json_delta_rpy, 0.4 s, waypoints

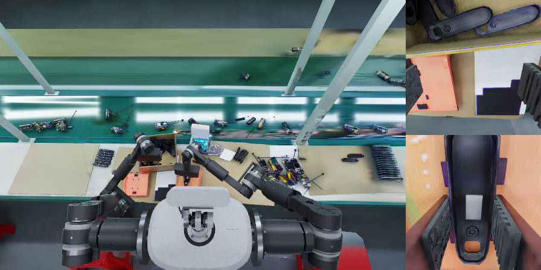R 417 103 31, 0 5 -100, -13 -99 -5, 27. L 462 308 141, 0 -1 -100, 0 -100 1, 70. Camera -135 -21 1343, 55 2 -83, 1 -100 -1

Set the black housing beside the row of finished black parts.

{"right": {"position": {"x": 1.9, "y": -3.7, "z": 21.6}, "grip": 0.25}}
